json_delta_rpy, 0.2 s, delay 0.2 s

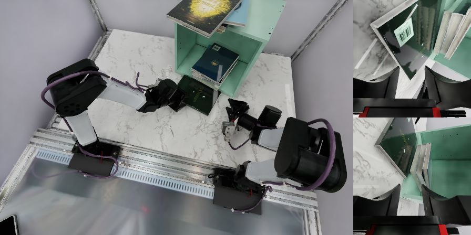R 307 -220 74, 51 82 -27, 33 11 94, 45. L 317 -27 41, 67 -39 -63, 55 -32 77, 54. Camera -93 -68 717, 41 9 -91, 21 -98 0

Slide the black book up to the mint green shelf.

{"right": {"position": {"x": -0.1, "y": 0.0, "z": 0.2}, "rotation": {"roll": -0.1, "pitch": -0.2, "yaw": 0.0}, "grip": 0.50}}
